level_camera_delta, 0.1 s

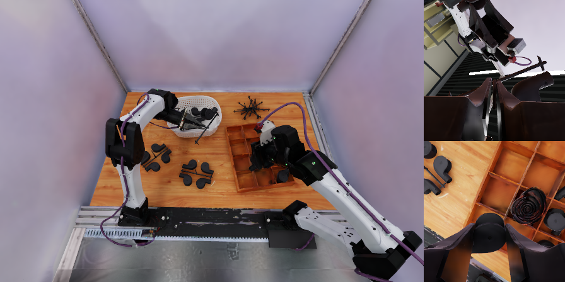R 161 649 311, -43 70 57, 84 8 53, 39. L -50 590 415, 94 19 -29, 35 -46 81, 4. Camera 853, -2 86 51, 100 2 0

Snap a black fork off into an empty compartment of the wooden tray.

R521536492490499494461 L500500500500500500496
